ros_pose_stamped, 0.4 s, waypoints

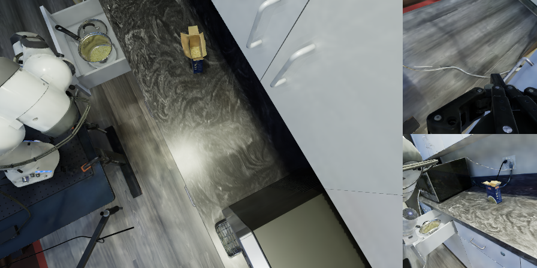R 203 421 -61, -34 66 -66, 71 65 28, 0. Camera 577 -409 897, 10 18 -98, 88 -48 0
pose: {position: {x: 0.2026, y: 0.4208, z: -0.0610}, orientation: {x: -0.316, y: -0.856, z: -0.277, w: 0.302}}
gripper: {position: 0.0000}

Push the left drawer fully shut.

pose: {position: {x: 0.2064, y: 0.4191, z: -0.0580}, orientation: {x: -0.314, y: -0.859, z: -0.276, w: 0.295}}
gripper: {position: 0.0001}
